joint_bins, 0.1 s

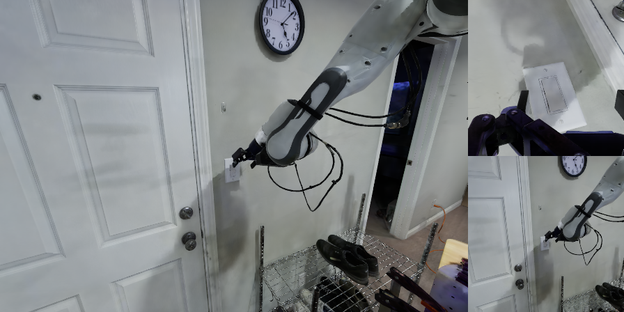R joints 13 20 -3 -127 4 191 21, 704 121 230, 68 9 -72, 13 96 24, 88. Camera 144 555 470, 79 -55 -26, -58 -81 -3

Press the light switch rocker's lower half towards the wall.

128 128 128 128 128 128 128 255
